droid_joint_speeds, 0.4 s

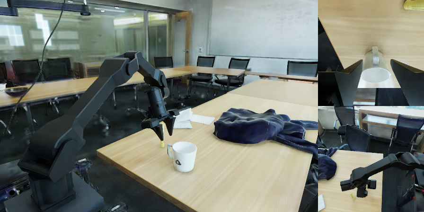R joints 19 152 124 -67 19 -73, 469 100 114, 2 -34 -94, 100 5 1, 54. Camera -100 -378 472, 71 64 -30, 67 -74 0

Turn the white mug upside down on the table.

[-0.05, 0.09, -0.10, 0.21, 0.00, -0.06, 0.40]
